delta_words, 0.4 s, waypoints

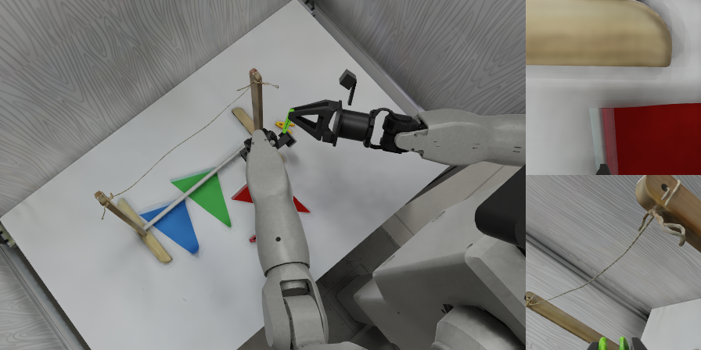R 64 937 350, -98 0 19, 12 78 61, 15. L -5 1332 342, -1 100 0, 64 0 -77, 0. Camera 1376, 0 97 23, 100 0 0

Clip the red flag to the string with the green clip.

R left 53 up 76 near 52 tipaway 29 ccw 23 tipleft 7 close 3 L right 2 down 2 near 1 tipaway 0
